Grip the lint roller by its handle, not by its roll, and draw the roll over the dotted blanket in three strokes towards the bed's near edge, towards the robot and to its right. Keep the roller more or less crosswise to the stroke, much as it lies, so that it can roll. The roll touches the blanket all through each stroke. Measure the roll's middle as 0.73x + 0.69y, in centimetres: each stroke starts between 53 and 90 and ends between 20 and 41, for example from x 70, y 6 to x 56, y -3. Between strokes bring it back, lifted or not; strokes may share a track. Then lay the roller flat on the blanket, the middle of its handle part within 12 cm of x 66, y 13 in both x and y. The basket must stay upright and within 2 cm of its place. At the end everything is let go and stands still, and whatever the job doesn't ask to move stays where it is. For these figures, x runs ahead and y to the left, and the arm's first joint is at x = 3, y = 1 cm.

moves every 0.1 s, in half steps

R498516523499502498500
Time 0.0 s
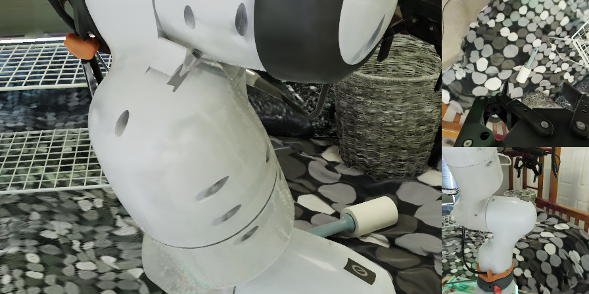C529 R566586455492597523425478563089e498520343

R494532545
R490562582498510494500
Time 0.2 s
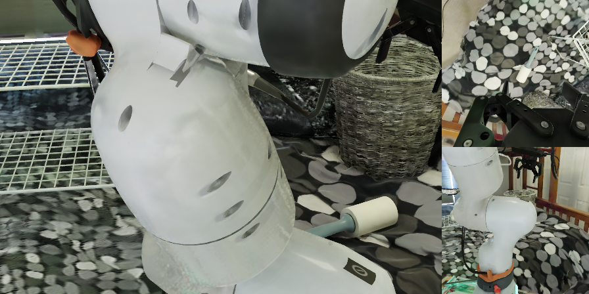C529 R565588458493597523425479563089e499519345

R486588612498514492500
R481608626495518491500
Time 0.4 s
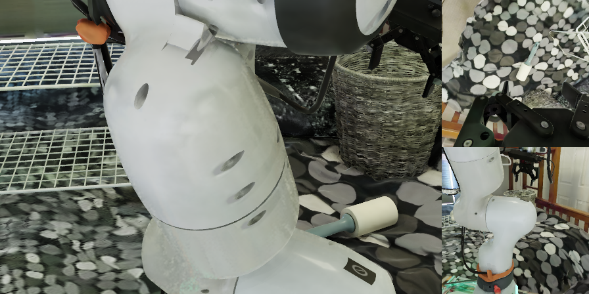C529 R565592463495597523426481565089e500519348

R482618630495520489500
R486624622494522487500
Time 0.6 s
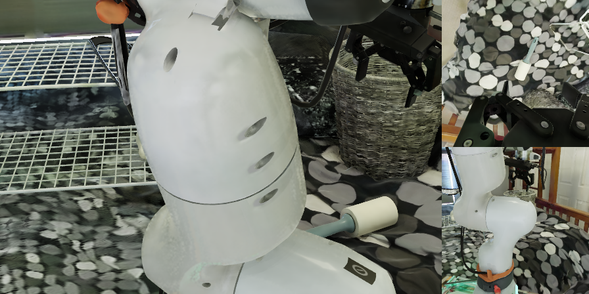C529 R562603475500597522430484569089e504517358

R493628614494524485500
R496630603494522485500
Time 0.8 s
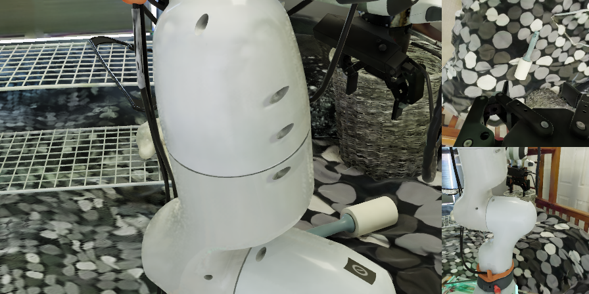C529 R561613483504598521433488573089e507517366

R497628594496522487500
R502614581497518490500
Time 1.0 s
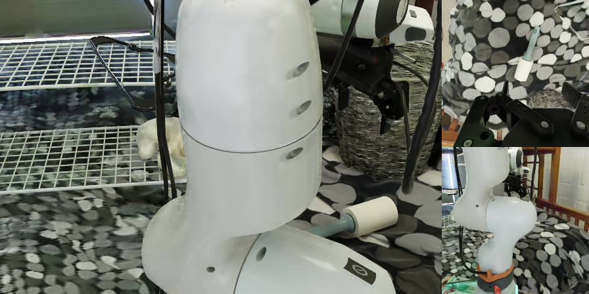C529 R560621487508598519435490576089e510517372

R505598569498514492500
R509570554498510494500
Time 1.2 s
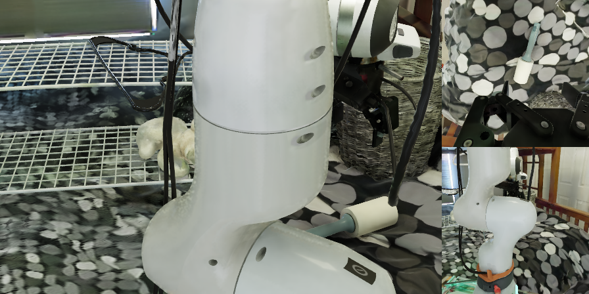C529 R559630492510598518438492578089e514518379

R512548542499508496500
R510524528501506496500
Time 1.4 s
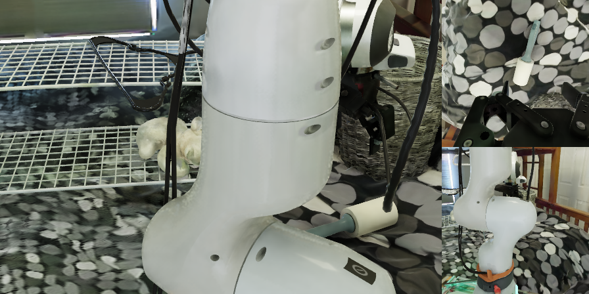C529 R559635495511598517439493579089e516519383

R510506520
R508496514
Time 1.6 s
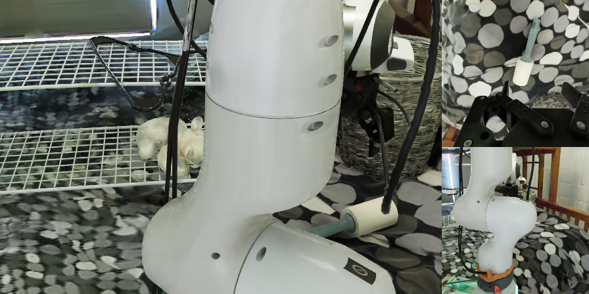C529 R560637496511598517440493579089e517520385

R507492510
R507494509
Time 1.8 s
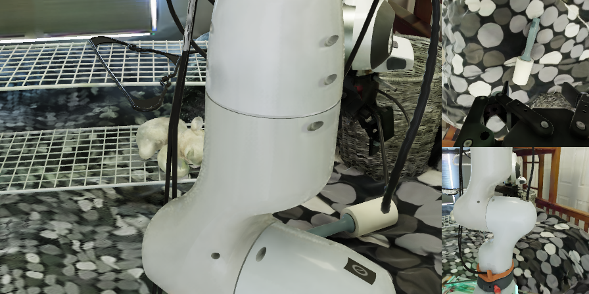C529 R560637496512598517440493580089e517520385

R506494507
R506496507
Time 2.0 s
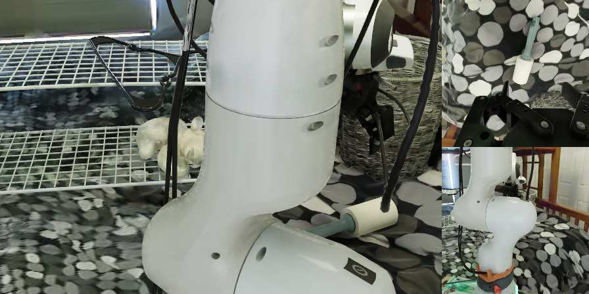C529 R560636497513598518440493580089e517520385

R505498505
R505500503
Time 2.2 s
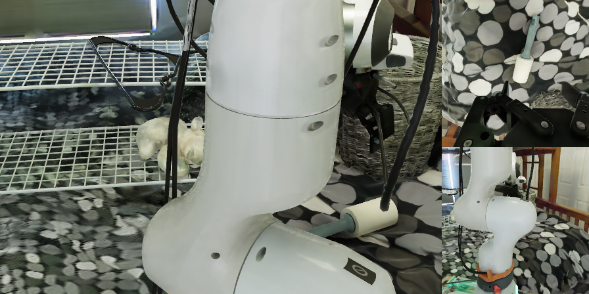C529 R560636497513598518440493580089e517520385

hold
hold
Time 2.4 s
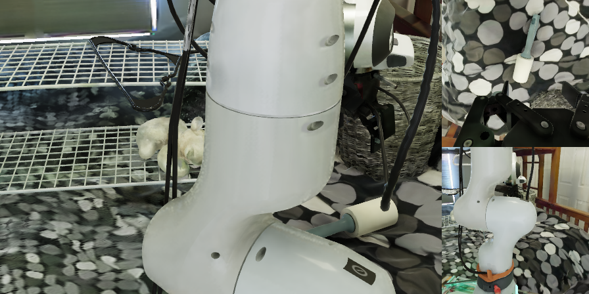C529 R561636497513598518441493580089e518520385

hold
hold
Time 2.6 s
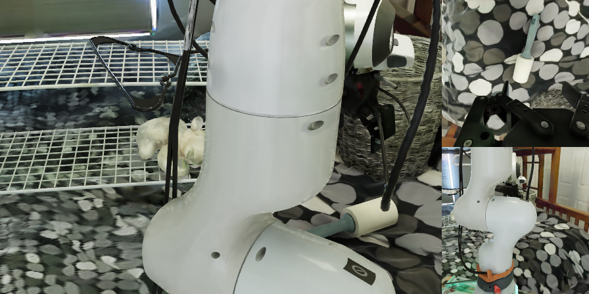C529 R561636497513598518441493580089e518520386

hold
hold
R487534504495504505471
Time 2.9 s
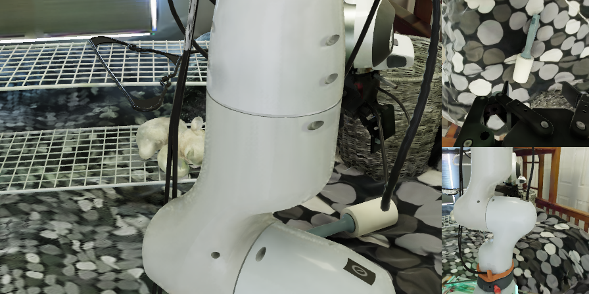C529 R561636497513598518440493580089e518520386

R472568510491508511471
R457618516479518520475
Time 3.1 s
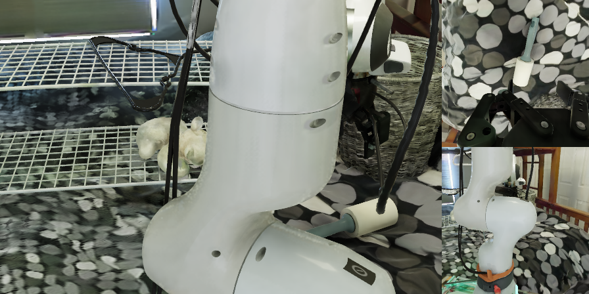C529 R559640497511598515443494582070e519521388

R448656523469524530485
R455664525469524530495
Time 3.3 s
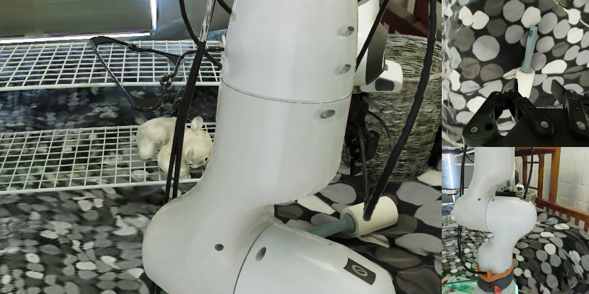C529 R555651498506599508448496585060e523525395

R463658525470522527500
R475622522481516520500
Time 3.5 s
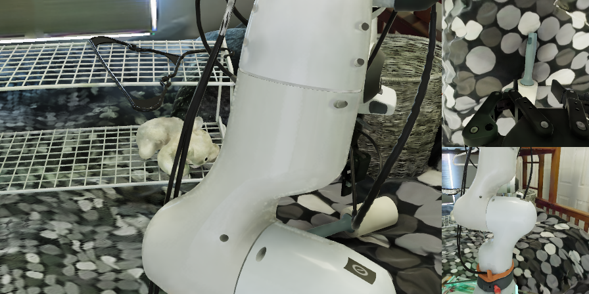C529 R554661499502600503451498587060e527529402

R482588516487510514500
R486544510492506508500
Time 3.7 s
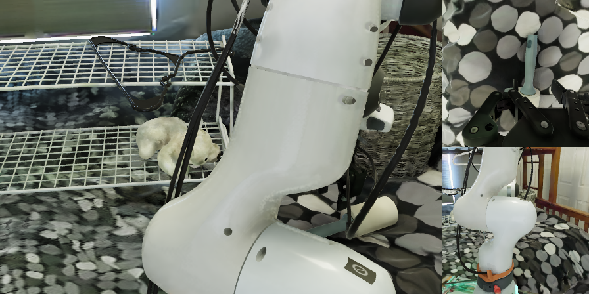C529 R553671500497600499454500589060e531534409

R489514505495504505500
R490496503
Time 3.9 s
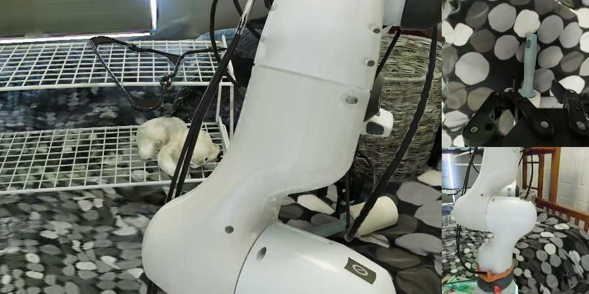C529 R553673501497600499454500589060e532535410

R489492499
R489492497
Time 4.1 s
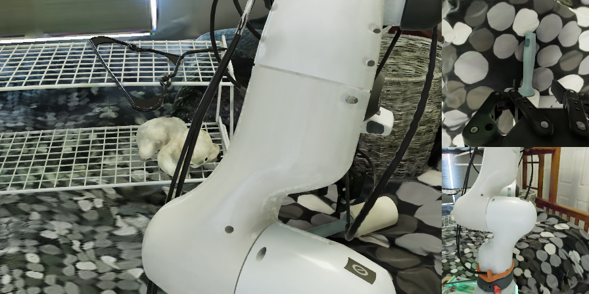C529 R553672502497600499454499589060e532535411

R488494493
R490494493
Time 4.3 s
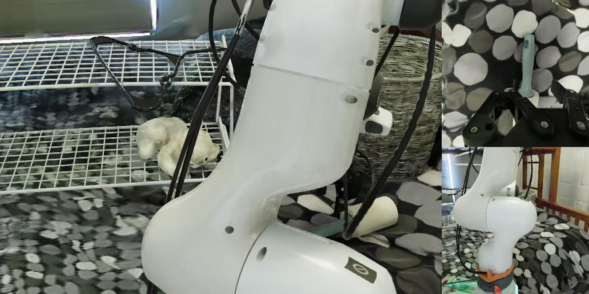C529 R552672502496600499455499589060e532535411

R494494493
R498494494
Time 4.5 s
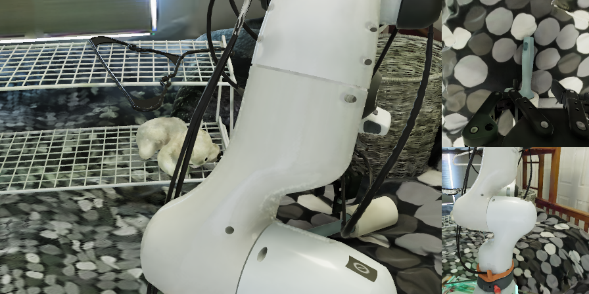C529 R551672501495600498456500590060e531535411

R503494495
R503494495
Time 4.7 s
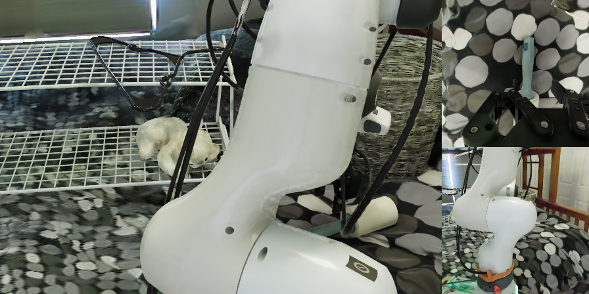C529 R551672501495600497456500590060e531535411

R501496496
R499498496
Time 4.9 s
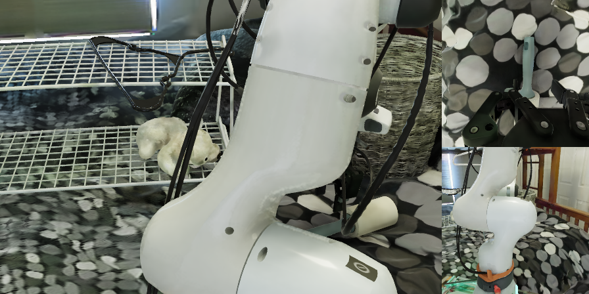C529 R551672501495600497456500590060e531535411

hold
hold
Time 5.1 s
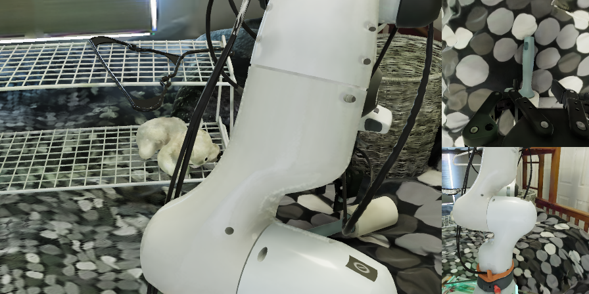C529 R552671501495600497456500590060e531535411

R499502496
R499502496
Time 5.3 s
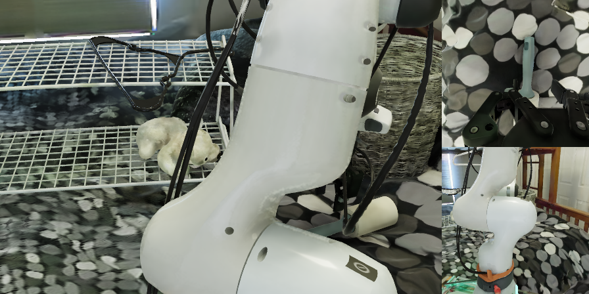C529 R551672501495600497455500589060e531535411

hold
hold
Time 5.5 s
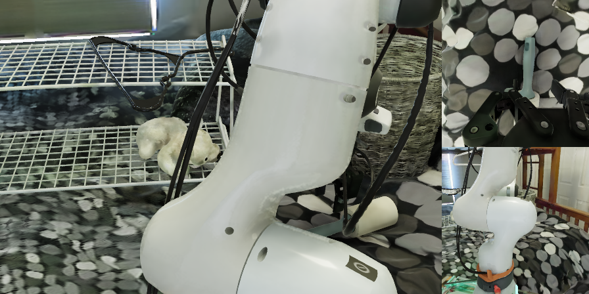C529 R551672501495600497455500589060e531535411

hold
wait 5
R491522498
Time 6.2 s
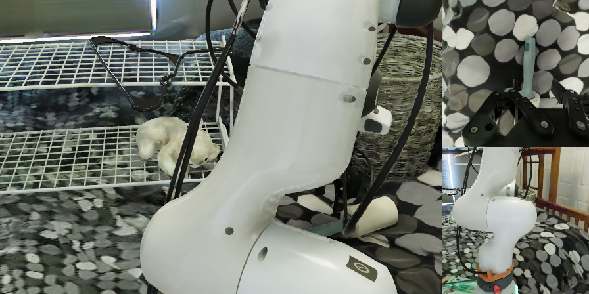C529 R551672500495600497455501589060e531535410

R481544493501500502500
R477566492499500504500
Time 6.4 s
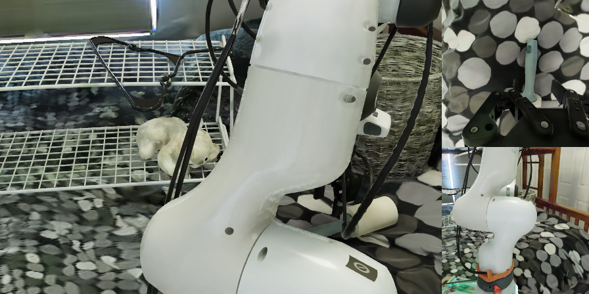C529 R550674499495600496455501589060e531535411

R474584497
R478586504
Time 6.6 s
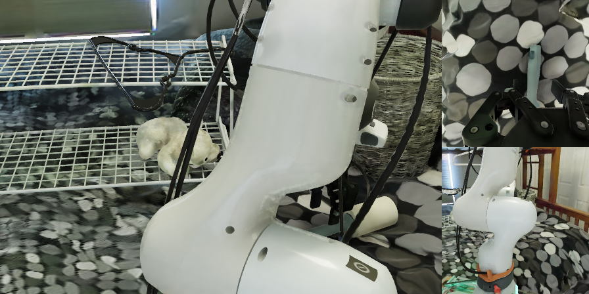C529 R549677497494600496455501589060e531536412

R482582511
R492566515
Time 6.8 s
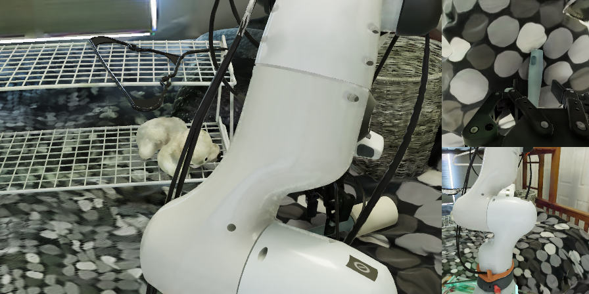C529 R547683497493600495455501589060e532539414

R496552516
R501536518502502499460
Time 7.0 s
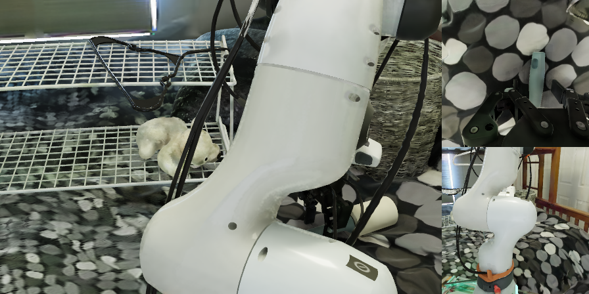C529 R546686496492600495455501589059e533540416

R503524520501502498460
R503518520501502498460
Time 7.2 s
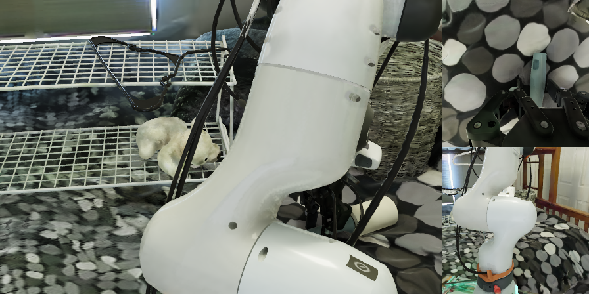C529 R546687496492600495455501589042e533541416

R504514522501502498460
R502514522501502498463
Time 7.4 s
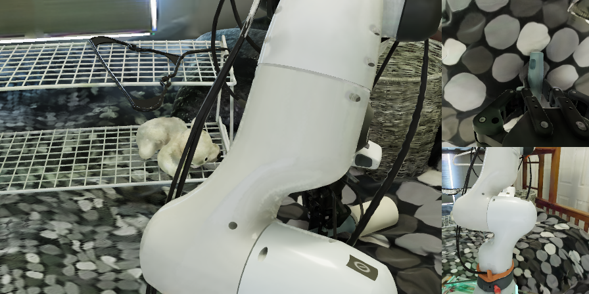C529 R547687496492600495455501589025e533541416

R503516520501502498473
R503516518501502498477
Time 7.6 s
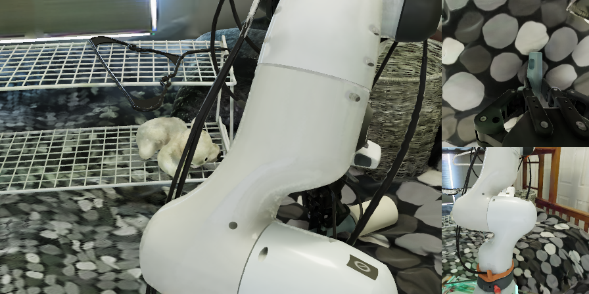C529 R546687497492600495455501589024e533541417

R504514513502502499477
R505512509502502499477
